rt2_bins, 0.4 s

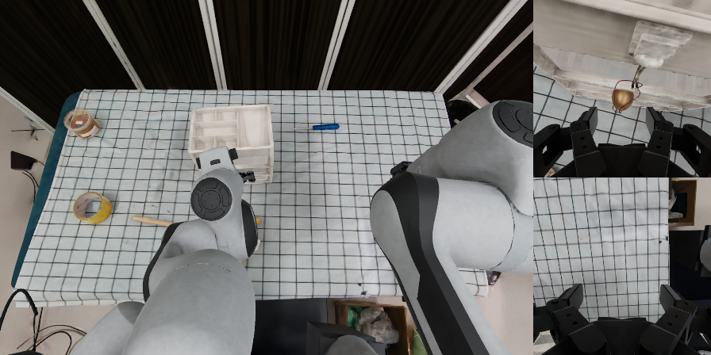R 333 -247 317, -1 1 -100, -100 0 1, 85. L 436 113 140, 45 5 -89, 32 -94 11, 55. Camera 156 -3 885, 37 2 -93, 9 -100 1

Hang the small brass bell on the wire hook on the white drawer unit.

0 128 128 128 128 128 128 0 110 125 151 124 136 127 89
